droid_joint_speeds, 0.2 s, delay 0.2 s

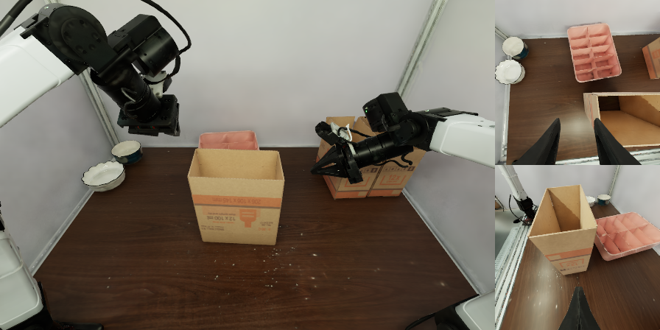R joints 18 87 73 -44 -50 -48, 299 -169 230, 10 83 -54, 99 -13 -2, 0. L joints -44 103 128 -89 -20 -37, 314 177 324, 53 -6 -84, -5 -100 4, 46. Camera -113 -14 582, 77 2 -64, 2 -100 0

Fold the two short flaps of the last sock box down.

[0.00, 0.00, 0.00, 0.00, 0.00, 0.00, 1.00, 0.22, -0.42, -0.62, 0.44, 0.46, 0.80, 1.00]
